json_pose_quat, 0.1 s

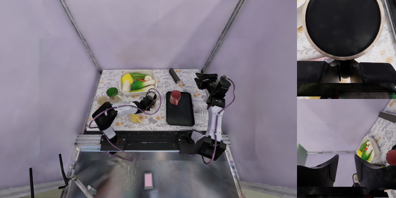R 345 -310 373, 97 20 -11, -8 -16 -98, 46. L 282 28 63, 64 -26 -72, -41 -91 -3, 15. Camera -181 11 972, 51 1 -86, 1 -100 -1
{"right": {"position": [0.345, -0.310, 0.373], "rotation": [0.485, -0.610, 0.430, -0.456], "gripper": 0.046}, "left": {"position": [0.282, 0.028, 0.063], "rotation": [0.064, 0.906, -0.202, 0.368], "gripper": 0.015}}

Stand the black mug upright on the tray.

{"right": {"rotation": [0.486, -0.609, 0.431, -0.455]}, "left": {"position": [0.299, 0.002, 0.132], "rotation": [0.109, 0.881, -0.172, 0.428], "gripper": 0.000}}
